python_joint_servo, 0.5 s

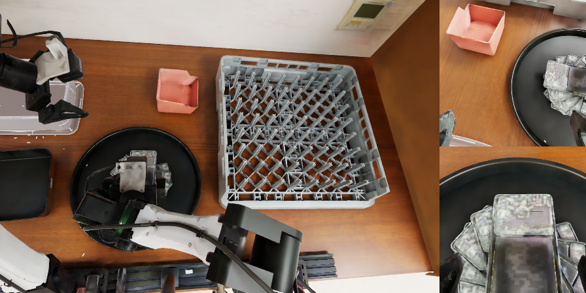R joints 70 111 65 -22 45 61, 245 94 75, 75 3 -66, 2 -100 -2, 93. L joints 11 108 105 -81 41 84, 385 208 241, 19 -63 -75, -97 -25 -3, 93. Camera 48 -12 760, 39 -15 -91, -3 -99 15
right.servo_j([1.228, 1.943, 1.138, -0.388, 0.781, 1.057])
right.gripper.move(0.093)
left.servo_j([0.195, 1.881, 1.835, -1.413, 0.715, 1.459])
left.gripper.move(0.093)

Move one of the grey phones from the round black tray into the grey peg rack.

right.servo_j([1.221, 1.955, 1.133, -0.380, 0.770, 1.053])
